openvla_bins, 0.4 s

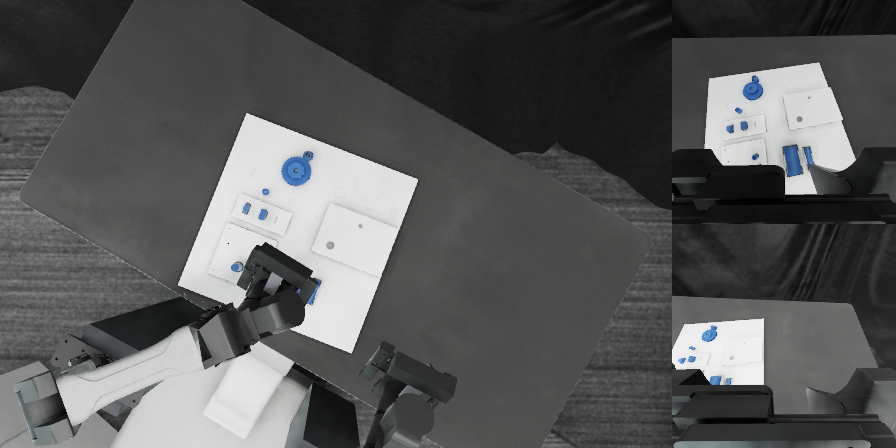R 116 225 958, 34 -63 70, 89 45 -3, 74. L -101 105 1073, 32 -48 81, 85 52 -3, 74. Camera 1194, 0 -5 -100

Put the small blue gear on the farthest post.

128 128 128 128 128 128 255 121 159 122 123 125 115 255
